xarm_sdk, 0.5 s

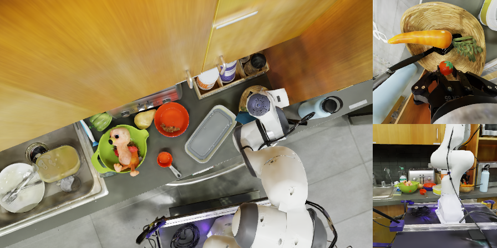R 480 -250 66, 7 -32 -94, 69 70 -19, 40. Camera 406 91 1446, 4 -1 -100, -22 -98 0
arm.set_servo_cartesian([480.0, -250.1, 65.5, -168.8, 15.6, 138.8])
arm.set_gripper_position(393)

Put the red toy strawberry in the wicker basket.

arm.set_servo_cartesian([487.1, -244.1, 46.7, -169.8, 16.3, 138.9])
arm.set_gripper_position(0)
